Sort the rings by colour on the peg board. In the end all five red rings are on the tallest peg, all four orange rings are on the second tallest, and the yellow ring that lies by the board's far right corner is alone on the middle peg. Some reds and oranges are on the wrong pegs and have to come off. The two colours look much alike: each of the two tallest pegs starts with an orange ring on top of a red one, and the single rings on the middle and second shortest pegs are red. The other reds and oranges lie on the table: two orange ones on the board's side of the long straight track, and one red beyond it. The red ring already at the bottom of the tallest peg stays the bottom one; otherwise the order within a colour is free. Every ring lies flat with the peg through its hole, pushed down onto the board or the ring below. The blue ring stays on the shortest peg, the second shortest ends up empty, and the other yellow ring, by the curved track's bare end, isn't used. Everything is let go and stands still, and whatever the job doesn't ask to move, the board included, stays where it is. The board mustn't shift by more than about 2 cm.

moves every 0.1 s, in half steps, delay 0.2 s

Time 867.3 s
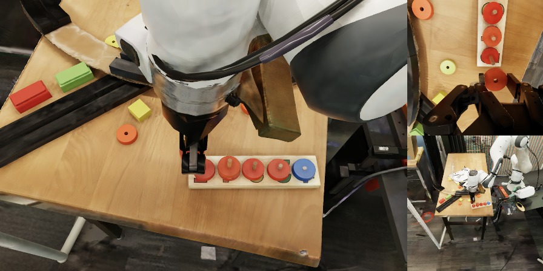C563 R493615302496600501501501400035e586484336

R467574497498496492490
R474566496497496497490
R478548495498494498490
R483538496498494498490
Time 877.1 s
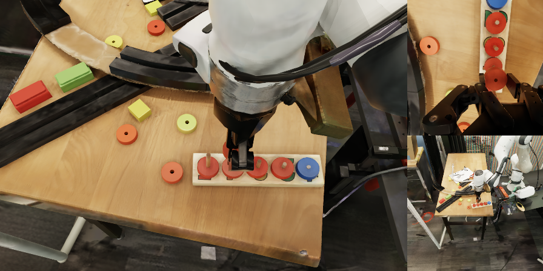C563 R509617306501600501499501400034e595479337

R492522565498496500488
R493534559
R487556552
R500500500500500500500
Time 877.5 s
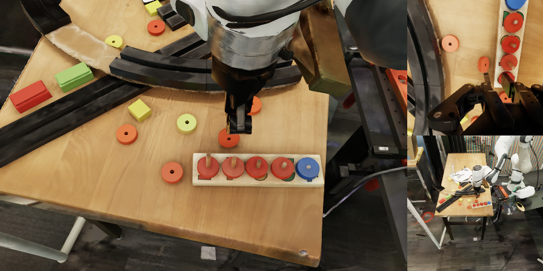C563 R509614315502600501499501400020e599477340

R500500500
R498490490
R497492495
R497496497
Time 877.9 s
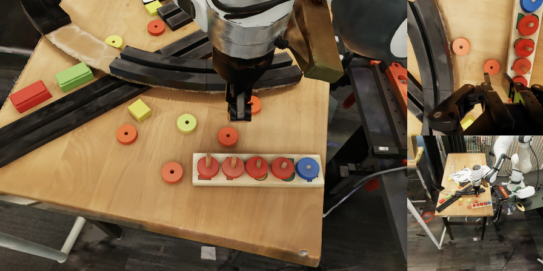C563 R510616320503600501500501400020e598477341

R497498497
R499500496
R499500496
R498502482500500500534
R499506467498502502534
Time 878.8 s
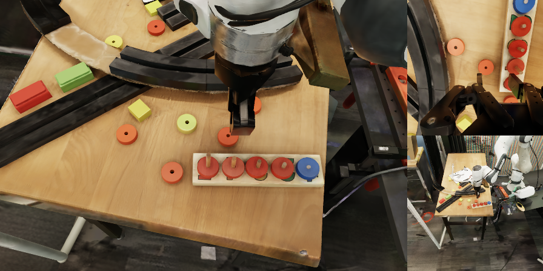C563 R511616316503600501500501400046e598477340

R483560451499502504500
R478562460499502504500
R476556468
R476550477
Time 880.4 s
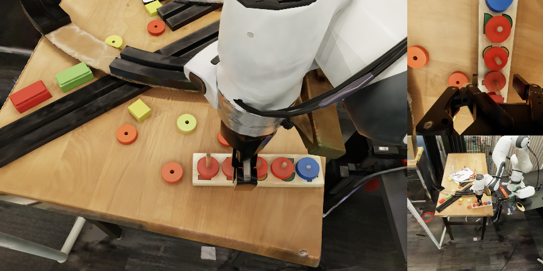C563 R512630303502600499498499400053e588483334

R480516494
R485516495
R489512496
R494506499
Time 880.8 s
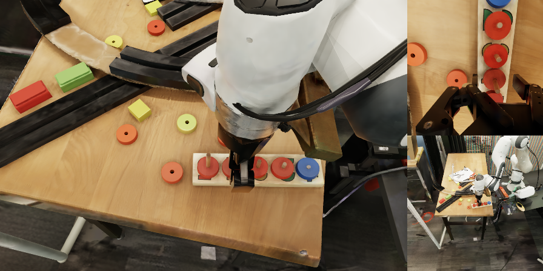C563 R511631303500600500499500400053e587484334

hold
hold
R502496502
R503496503
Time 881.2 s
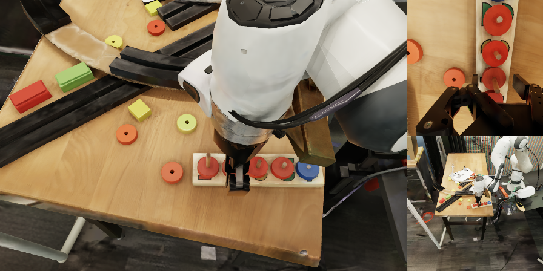C563 R509633302500600500499500400053e585485334

R503496503
R503496503
R503496503
R504496501
R504496501
R504496501
R504496501
R504496501
R504498501
R504498501
R504500501
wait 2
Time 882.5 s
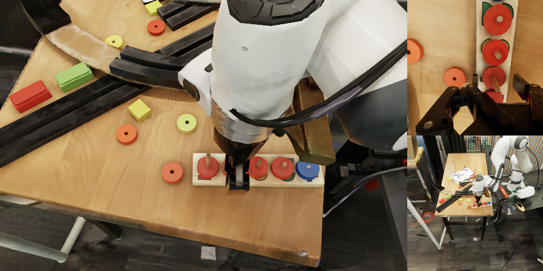C563 R509633303500600500498500400053e585485334

hold
hold
hold
R500500500500500500466
R500500500500500500466
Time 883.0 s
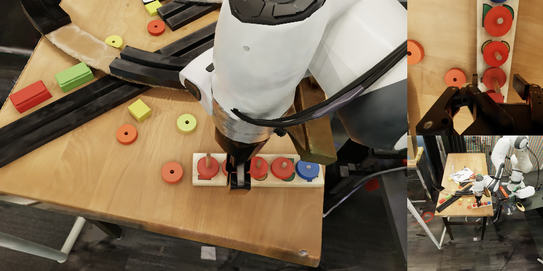C563 R510633303500600500498500400053e585485334

R500500500500500500469
R500500500500500500479
R500500500500500500485
R500500500500500500485
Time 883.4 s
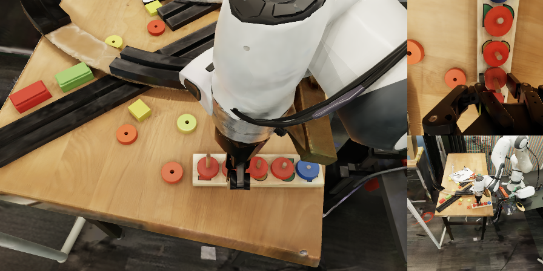C563 R510633303500600500498500400035e586484334

R500500500500500500485
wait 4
R502496500
R506494499
R508486500
R512478499
R510466500
R510456498
R510436498
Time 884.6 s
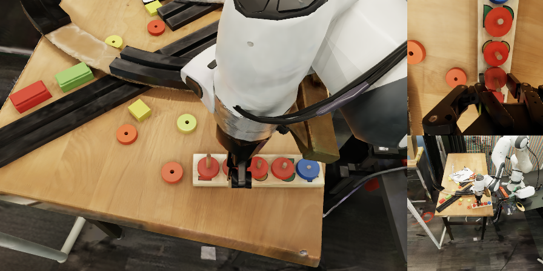C563 R510631303499600500498500400035e587484334

R510420498
R495416497
R479418497
R466444495
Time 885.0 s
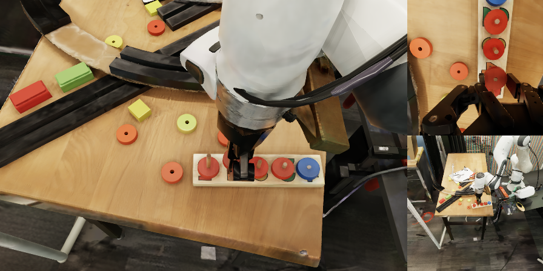C563 R510623303498600501499501400035e592481335

R457468493497500495490
R457490493496500493490
R464504494496498493490
R472516492496498493490
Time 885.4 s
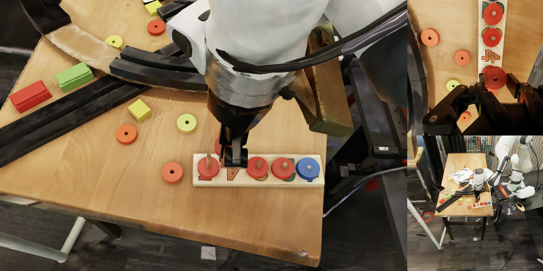C563 R506614304497600501498501400035e597478337

R477526491496496493490
R479530490496496493490
R479530490496496493490
R480528492497496495490
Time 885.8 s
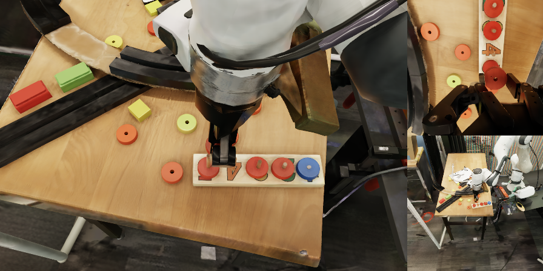C563 R503614304497600502497501400035e595479337

R482528492497498495490
R484522493495498497490
R484518493
R484514493
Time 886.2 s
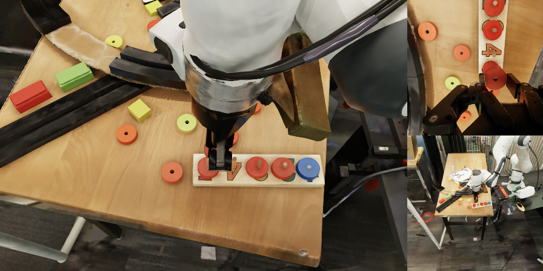C563 R502616304499600502497502400035e592480336

R484512491
R484512491
R484512491
R484510491
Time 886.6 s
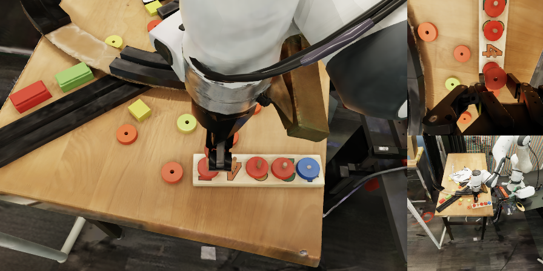C563 R502617304499600502497502400035e592481336

R488508494
R493506495
R498502498
hold
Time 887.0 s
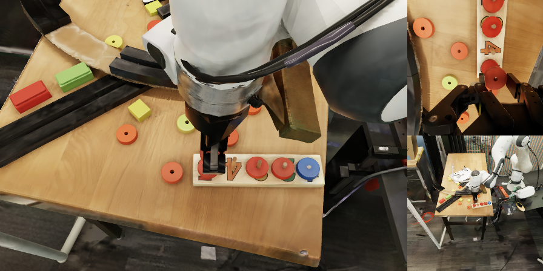C563 R501618303499600500498500400035e590482336

hold
R502496500
R502496500
R502496502
R502496502
R504496501
R504498501
R504498501
R504498501
R504498501
R504498501
R504498501
R504498501
R504498501
R504500501
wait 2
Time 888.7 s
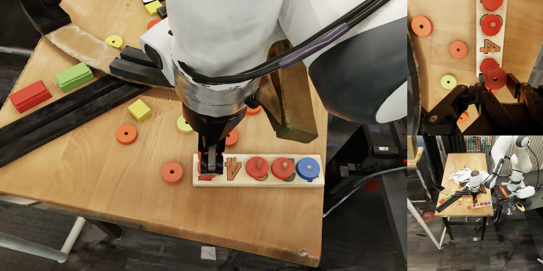C563 R500618303499600499498499400035e589482336

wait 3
R494500499
R489502498
R489502498
R489502498
R489504498
R489504498
R489506498
R492508500
R492510500
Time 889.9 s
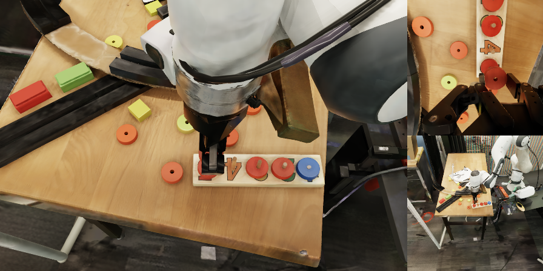C563 R500618303499600499498499400035e589482336

R494512499
R494512499
R494512499
R494512499
R494510499
R494508499
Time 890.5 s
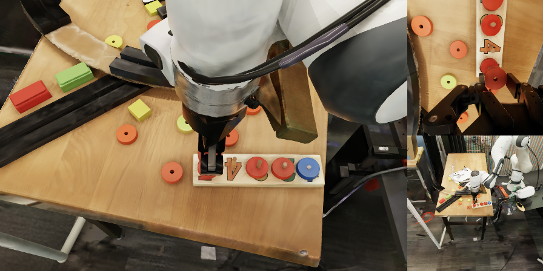C563 R500619303499600499498499400035e589482336

R494506501
R496506501
R498508500
R500510500
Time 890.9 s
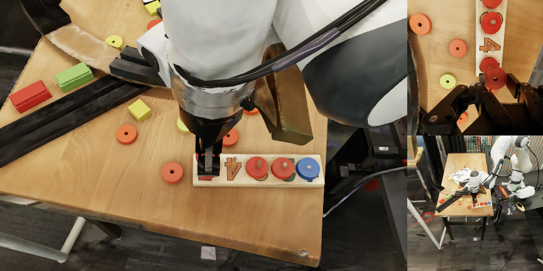C563 R499619303500600499498499400035e588483335

R500512500
R498518498
R498524498
R498526498
R498532498
R497538497
R495538497
R500500500
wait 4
R502500502e502498500
R505496505e504498501
R507496505502498498490e506496501
R507496505e506496501
R507496505
R507496505
R507496505
R507496505
R507496505
R507496505
R507496505
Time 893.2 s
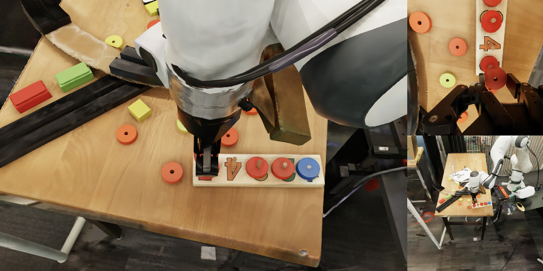C563 R499619303499600499499499400035e588483335

R507496503
R504496501
R504496499
R502494498
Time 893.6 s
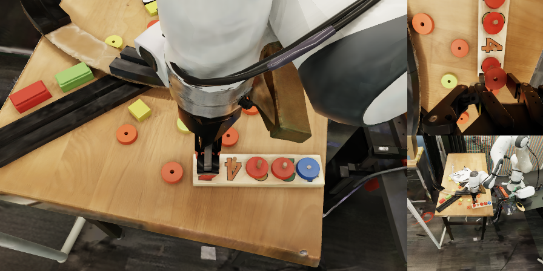C563 R499619304501600500499500400035e588483335

R502494498
R502496498
hold
hold
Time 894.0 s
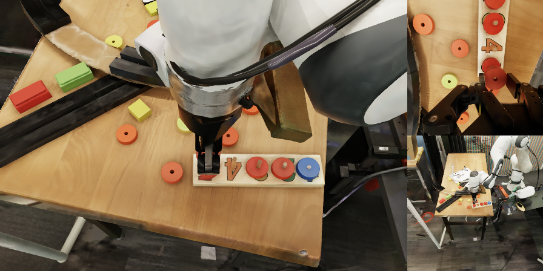C563 R499619303501600500499500400035e588483335

hold
hold
hold
hold
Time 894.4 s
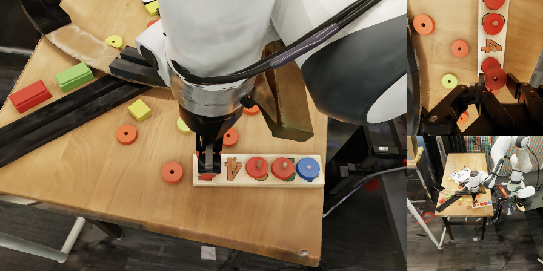C563 R500619303501600500499500400035e588483335

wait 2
R498500498
R497502497
R497504497
R497504497
R497504497
R497506497
R497508497
R497508497
R497508497
R495510497
R495510497
R495510497
R495510497
R496508499
R496506499
R496502499
